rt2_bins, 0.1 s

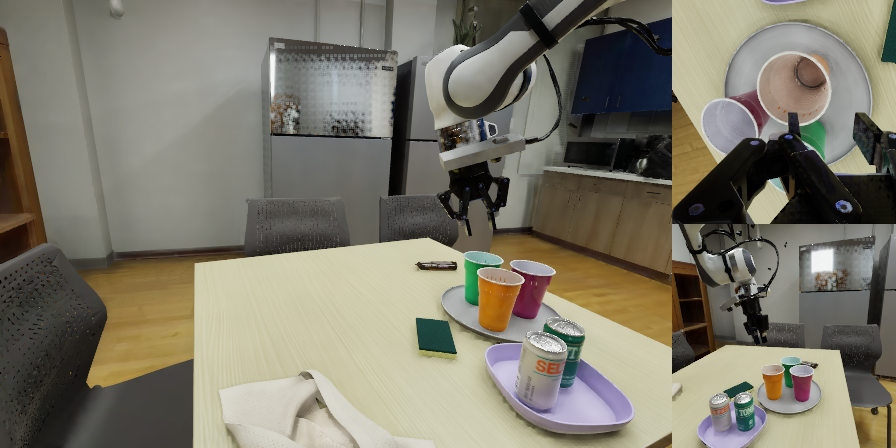R 573 -93 228, -16 -27 -95, 47 82 -32, 45. Camera 94 444 403, 88 -39 -26, -40 -92 3

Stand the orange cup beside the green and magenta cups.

0 128 128 128 128 128 128 125
